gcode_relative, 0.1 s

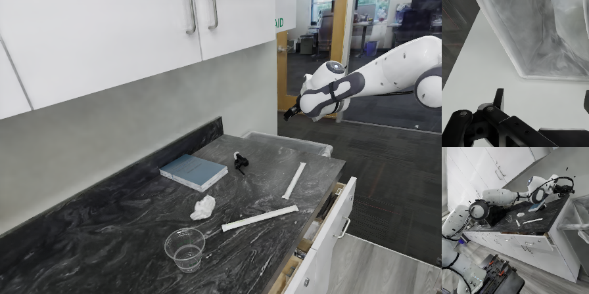R 846 -406 104, 62 -30 -73, 25 95 -18, 87. Camera 306 659 562, 62 -65 -45, -75 -65 -11

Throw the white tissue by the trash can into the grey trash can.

G91 G1 X-14.3 Y7.0 Z8.1 A2.0 B4.1 C0.1 S87.2
